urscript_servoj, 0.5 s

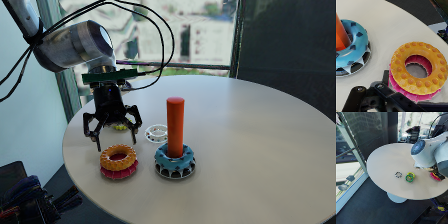R joints 17 22 5 -128 -38 109 -20, 404 22 50, -25 -71 -66, -95 32 0, 85. Camera 205 -433 414, 55 68 -48, 78 -63 0
servoj([0.2987, 0.3884, 0.0936, -2.2397, -0.6711, 1.8950, -0.3568])
rq_move(8)

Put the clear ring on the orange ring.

servoj([0.1742, 0.3710, 0.1087, -2.0708, -0.4581, 2.1264, -0.6159])
rq_move(111)
